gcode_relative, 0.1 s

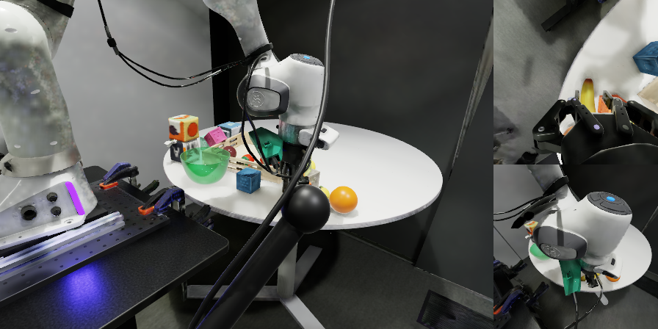R 441 -282 45, 9 11 -99, 57 81 14, 50. Camera -168 -680 437, 69 62 -39, 67 -74 0

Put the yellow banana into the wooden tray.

G91 G1 X0.3 Y0.3 Z-2.5 A0.0 B0.0 C0.0 S49.8
